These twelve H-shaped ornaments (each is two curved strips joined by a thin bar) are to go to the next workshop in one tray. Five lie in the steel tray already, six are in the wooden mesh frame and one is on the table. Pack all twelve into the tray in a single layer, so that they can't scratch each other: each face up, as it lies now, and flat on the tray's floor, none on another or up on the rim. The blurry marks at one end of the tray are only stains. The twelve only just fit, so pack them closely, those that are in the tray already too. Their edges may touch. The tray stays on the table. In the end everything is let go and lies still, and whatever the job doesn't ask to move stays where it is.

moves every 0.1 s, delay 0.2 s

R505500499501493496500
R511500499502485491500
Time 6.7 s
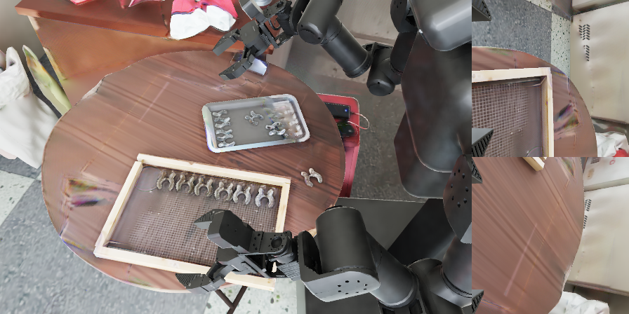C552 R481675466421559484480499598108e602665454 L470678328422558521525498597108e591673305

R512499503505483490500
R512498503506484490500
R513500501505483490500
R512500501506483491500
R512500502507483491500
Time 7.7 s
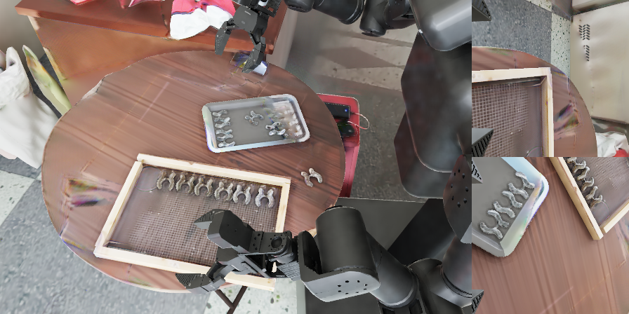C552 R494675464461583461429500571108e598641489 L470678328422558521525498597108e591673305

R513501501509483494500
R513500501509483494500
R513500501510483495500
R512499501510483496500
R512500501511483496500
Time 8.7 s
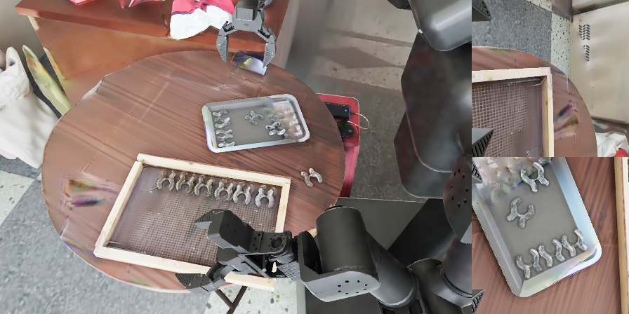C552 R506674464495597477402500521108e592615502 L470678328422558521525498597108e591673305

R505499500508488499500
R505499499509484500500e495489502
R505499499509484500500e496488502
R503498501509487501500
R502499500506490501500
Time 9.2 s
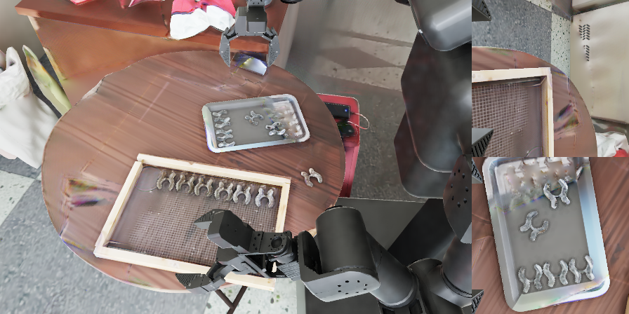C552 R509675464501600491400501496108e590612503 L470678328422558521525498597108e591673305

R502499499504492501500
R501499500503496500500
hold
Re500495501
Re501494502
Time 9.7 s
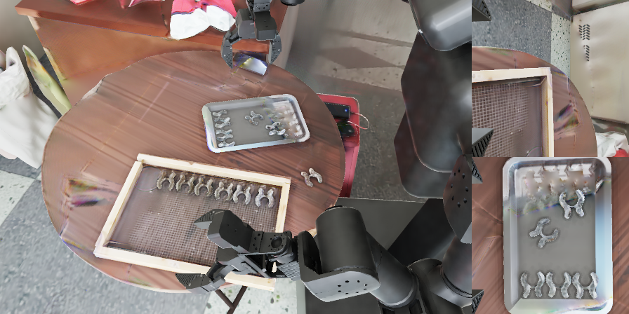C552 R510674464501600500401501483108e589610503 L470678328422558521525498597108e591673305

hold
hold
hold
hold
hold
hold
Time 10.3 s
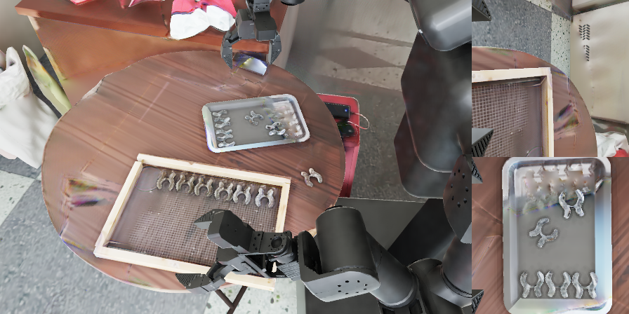C552 R510674464501600501401501483108e589609503 L470678328422558521525498597108e591673305

hold
hold
R506510493500499500460
R512519485500498500460
R518525481500497499461
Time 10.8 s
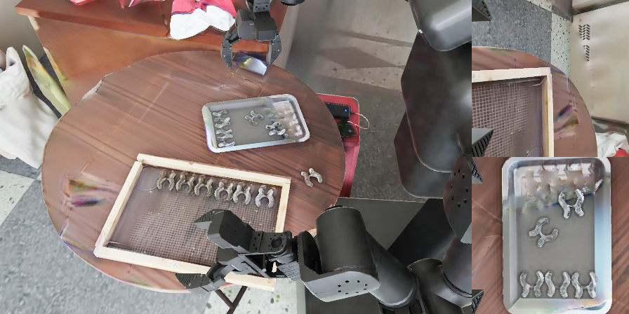C552 R510674464500600500402500483106e589609503 L470678328422558521525498597108e591673305

R517525481500496499476
R517525481500496499492
R517525480500497500500
R518525480500497499500
R518525479499497499500
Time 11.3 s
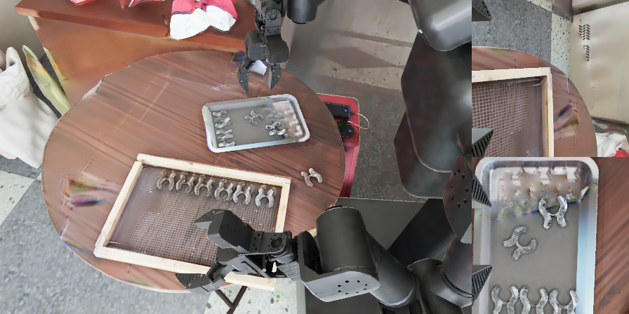C552 R517685455499600501402500478065e590612503 L470678328422558521525498597108e591673305

R517525479499497499500e499510497
R517523481500497499500
R510514488
R508512489500498500500
R508513490
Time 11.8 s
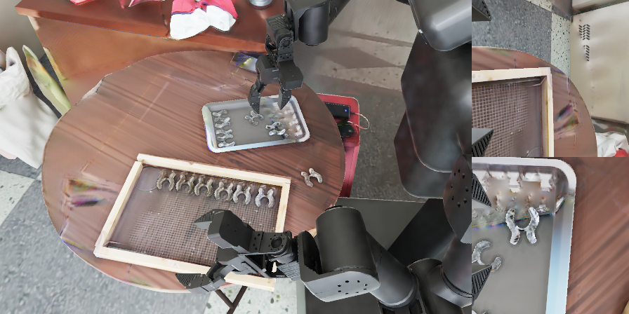C552 R525697446500600501404500473065e590617501 L470678328422558521525498597108e591673305

R510513489499498499500
R507510491
R505508493
R505507494
R504505496
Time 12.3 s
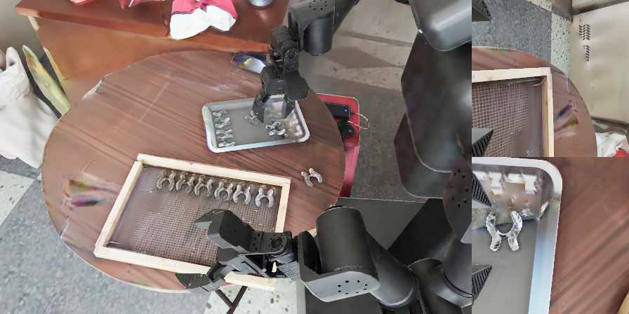C552 R527702442500600500404500471065e590621500 L470678328422558521525498597108e591673305

R504505496500499500500
R504506495
R504505495
R503504496
R503504497500499500500
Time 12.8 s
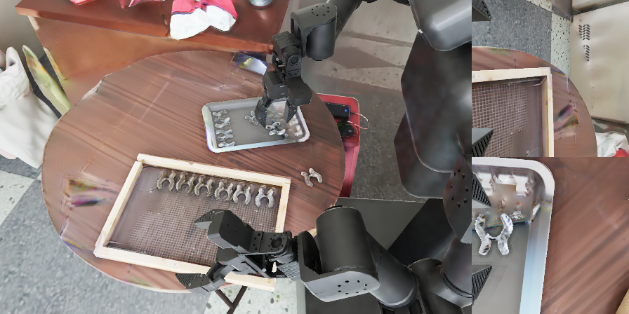C552 R529704439500600500404500471065e590623499 L470678328422558521525498597108e591673305

R502503498
R501502499
hold
hold
hold
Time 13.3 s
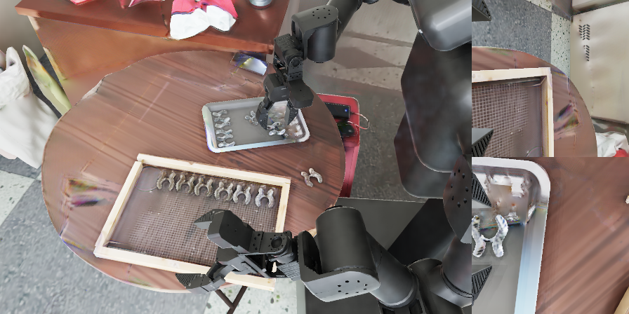C552 R530705439500600500405500470065e590624499 L470678328422558521525498597108e591673305

R501503499
R500505498500501500500
R501507499
R501508500
R500509501
R500508501
R501505501
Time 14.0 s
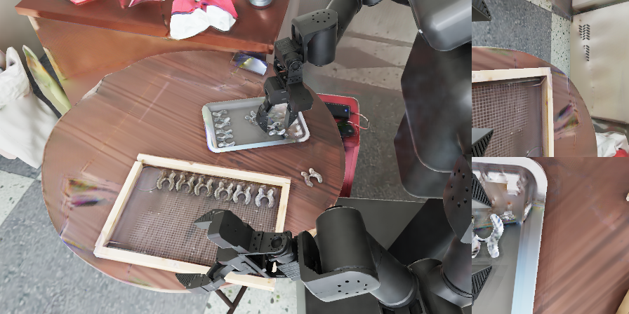C552 R530708438500600500404500471065e590625498 L470678328422558521525498597108e591673305

R501502500
hold
hold
hold
hold
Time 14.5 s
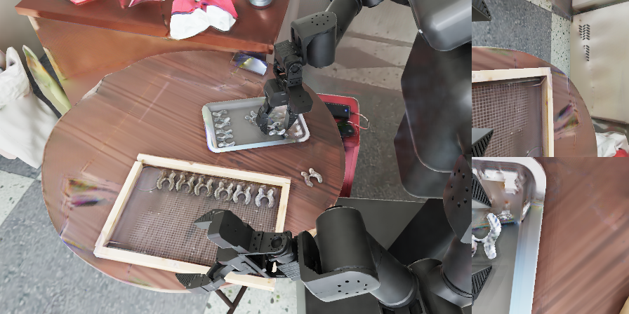C552 R530709438500600500404500470065e590626498 L470678328422558521525498597108e591673305

R500500501500500499477
R500500501500500499477
R499500500500500500482
R498500500500500501491
R499500500500500500491
R500500500500500500491
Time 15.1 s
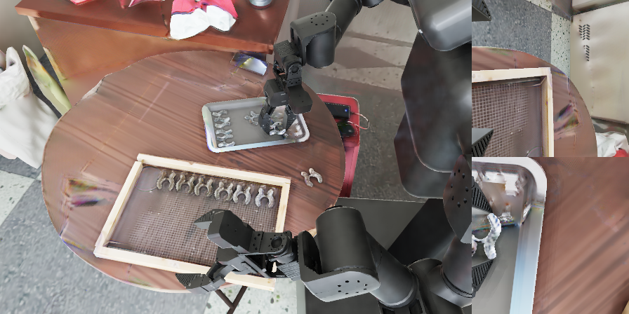C552 R530709438500600500404501470051e590626498 L470678328422558521525498597108e591673305

R500490500
R500480500
R502481505500502501490
R506489511500504501490
R511496514500505499490
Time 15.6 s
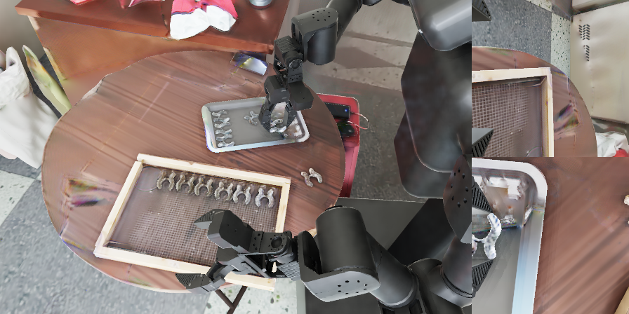C552 R530705439500600500404500471051e590624499 L470678328422558521525498597108e591673305

R511498513500504499490
R508498510500503500490
R507499508501503500490
R506500507
R506500506500502500490
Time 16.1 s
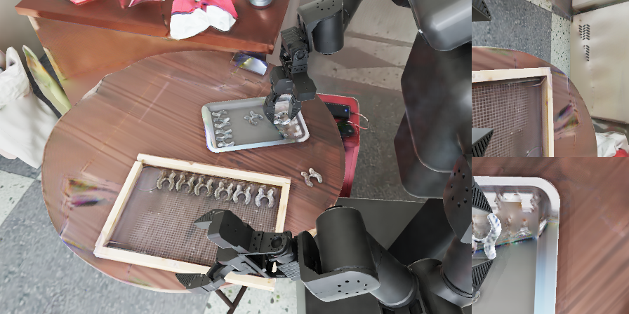C552 R534703445500600500402500479051e594616502 L470678328422558521525498597108e591673305

R504500504
R504500504
R505501504500501500490
R505501505
R504501503500501499490
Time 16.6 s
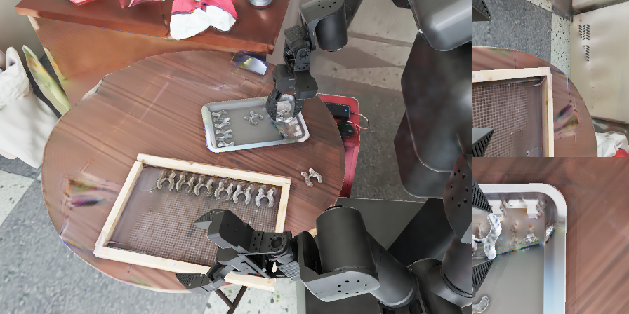C552 R536704447500600500402500481051e595613503 L470678328422558521525498597108e591673305

R502500502
hold
hold
hold
hold
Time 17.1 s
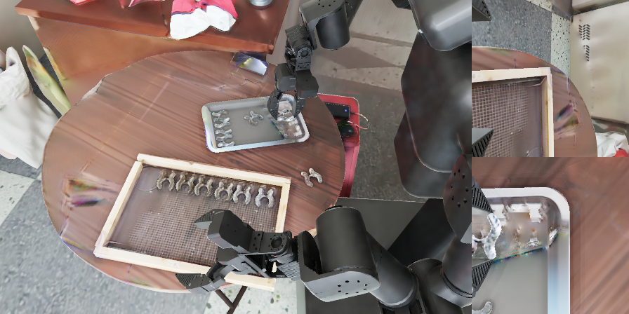C552 R537704448500600500402500482051e595612503 L470678328422558521525498597108e591673305

R499502500
R498505499500498500490
R499505499
R501506500
R500507500
R500509500
R500509500
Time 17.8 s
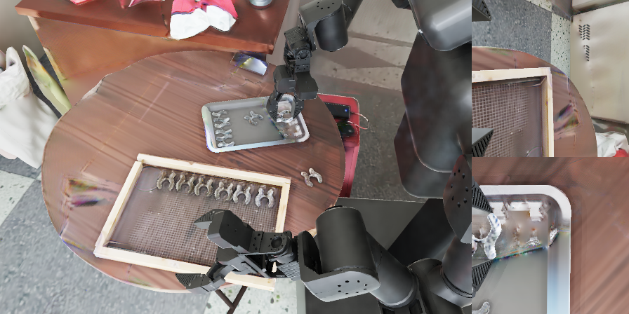C552 R537706448500600501402500481051e595613503 L470678328422558521525498597108e591673305

R501507500
R501504499
R501502499
hold
hold
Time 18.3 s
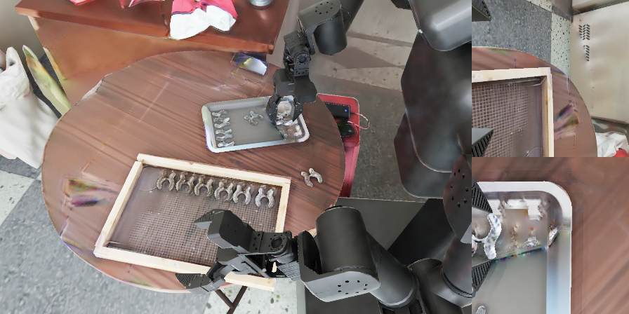C552 R536709448500600500402500481051e595614503 L470678328422558521525498597108e591673305

hold
R500501500500499500514
R500500500500499500506
hold
hold
hold
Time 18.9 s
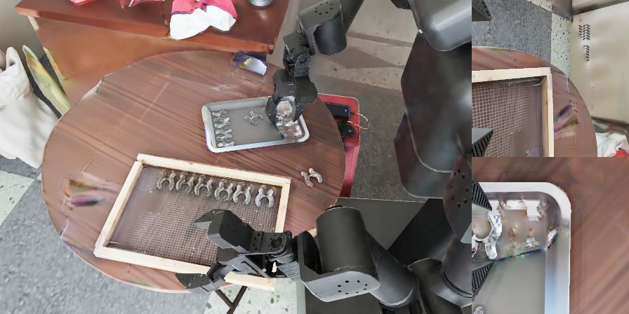C552 R537709447500600500402500480057e595614503 L470678328422558521525498597108e591673305

hold
R500488500
R500476500
R495481500500492501500
R492492500500483501500
R491498503500480500500
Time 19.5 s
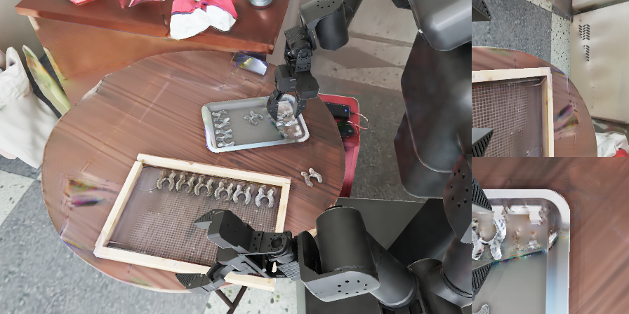C552 R537704447501600500403501478057e595611504 L470678328422558521525498597108e591673305

R489498505500481500500
R488498505501481501500
R487498504501481501500
R488498502500481501500
R486498502500481501500
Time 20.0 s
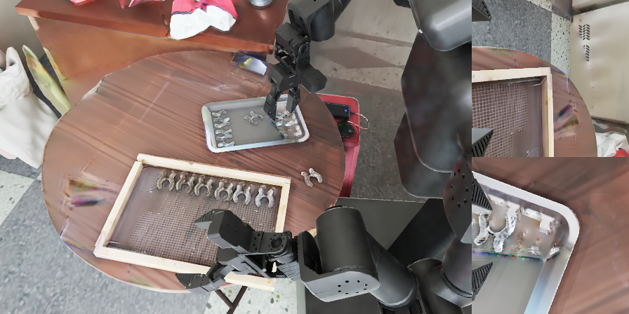C552 R534703448501600500417501445057e595608504 L470678328422558521525498597108e591673305

R487498502500480501500
R486498502500481501500
R487499502500481501500
R486499501500481501500
R487499501500481500500
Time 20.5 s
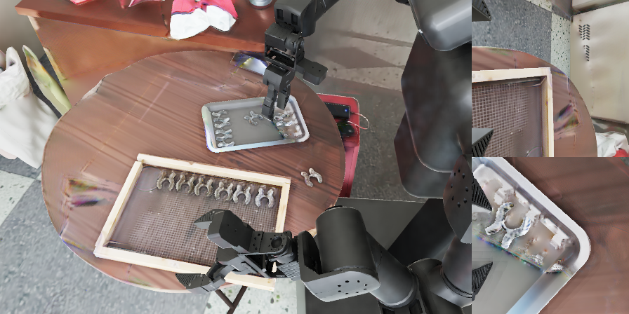C552 R529703448500600500446501416057e591613502 L470678328422558521525498597108e591673305

R487499501499480500500
R486499501499480501500
R487500501500481501500
R487500500500481501500
R487500500500481501500
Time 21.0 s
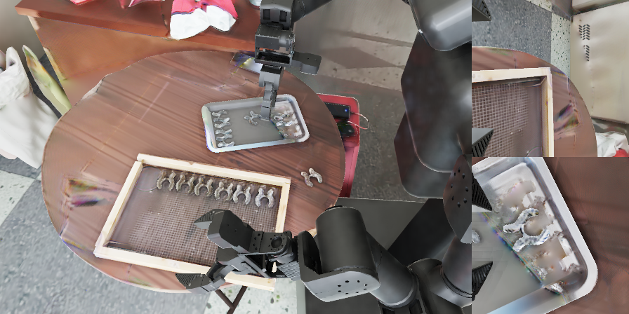C552 R524703449500600500480500402057e583620498 L470678328422558521525498597108e591673305

R487500501500480500500
R488500500500480500500
R487500500500481501500
R488500500500482501500
R492499499499489500500
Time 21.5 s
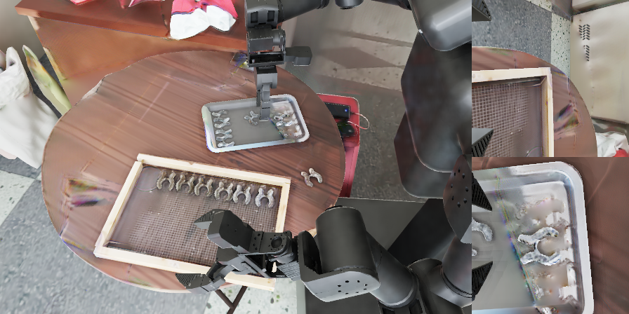C552 R519704450500600500513500401057e574625493 L470678328422558521525498597108e591673305

R492499499499488500500e484495494
R492500500500483500500e481495491
R491499500501480501500
R492499499500480501500
R492496502501479501500
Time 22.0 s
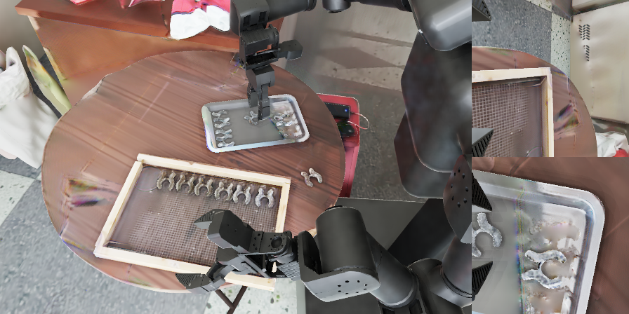C552 R516705449501600499543499410057e564622489 L470678328422558521525498597108e591673305

R493495503501478501500e487467503
R495496502501479501500
R496497502501481502500
R499498500501489501500
R501498498500497500500e499493501
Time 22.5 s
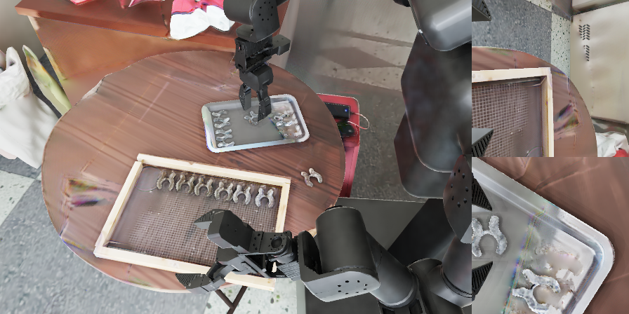C552 R514705450500600500569500428057e558611490 L470678328422558521525498597108e591673305

Re499494501
hold
hold
hold
hold
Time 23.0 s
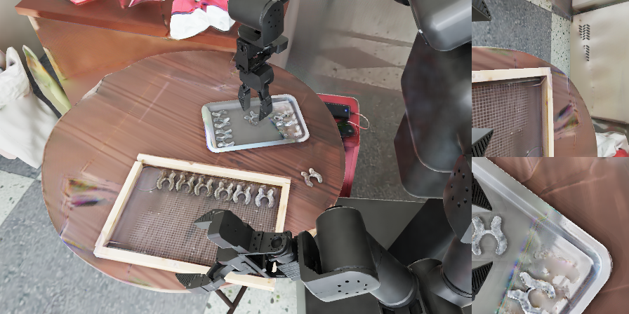C552 R514704450500600500574500432057e558609490 L470678328422558521525498597108e591673305

R500503500500500500507
R500506501500499500507
R501507501500499500506
R502507500e497491500
R502508500e496489500
R500507503
R500507502
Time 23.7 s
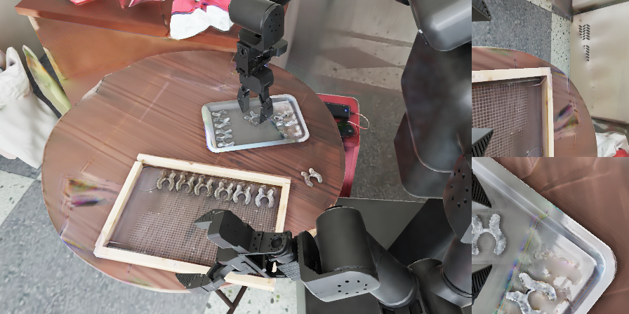C552 R514708449500600499574500433063e558608490 L470678328422558521525498597108e591673305

R500504500
R501502499e498496499
Re498495499
hold
hold
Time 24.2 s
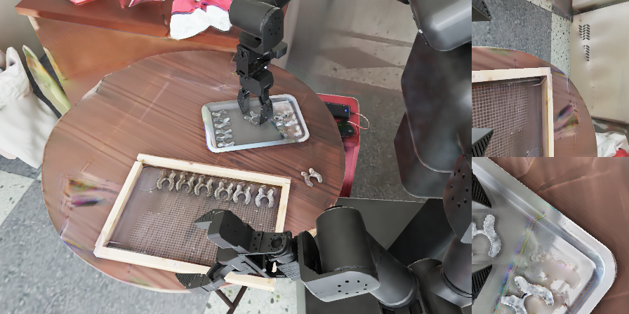C552 R514709450500600500574500433063e557606490 L470678328422558521525498597108e591673305

hold
hold
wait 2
R500500500500500500476
R500500500500500500476
R500500500500500500481
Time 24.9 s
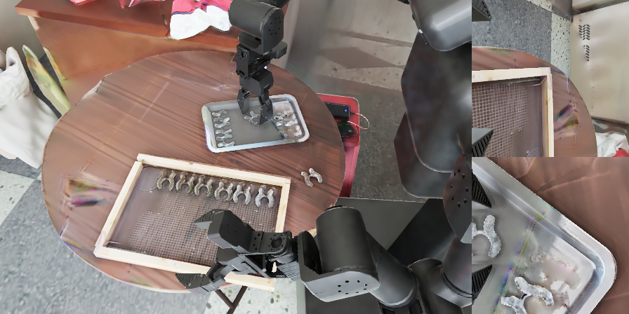C552 R514709450500600500574500433061e557606490 L470678328422558521525498597108e591673305

R500500500500500500492
R500500500500500500492
R500500500500500500492
R500490500
R500480500500499500490
R494483497500490501490
R491491493500482501490e492480496
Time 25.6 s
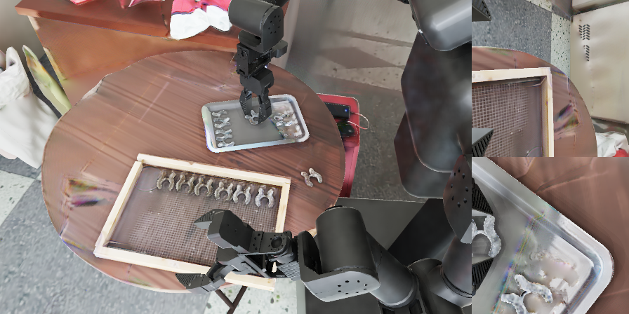C552 R514706450500600500574500433048e556604489 L470678328422558521525498597108e591673305

R491496490500479500490e487478492
R489496492501480500490
R492497495501488501490
R494499494501488500490
R494500494500485500490
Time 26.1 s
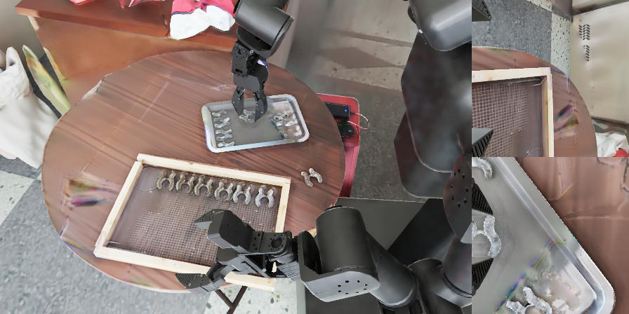C552 R509703446500600499590500456048e553597488 L470678328422558521525498597108e591673305

R495499494500487500490
R496500497501487500490
R494500495500484500490
R497501497500487500490
R498501499501486500490
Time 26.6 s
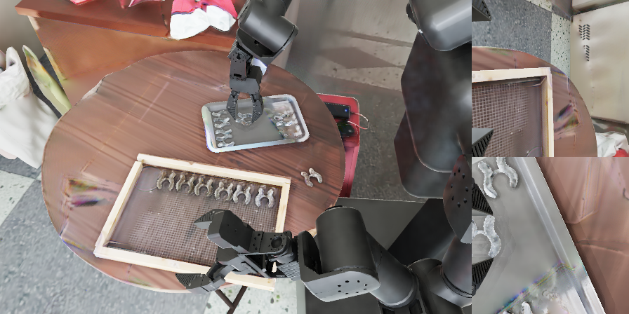C552 R506703443500600499598500479048e550593486 L470678328422558521525498597108e591673305

R498501497501482500490
R499500498500480500490
R500501499500480500490
R501501501501488500490e499491498
R502500501501497499490e498494498
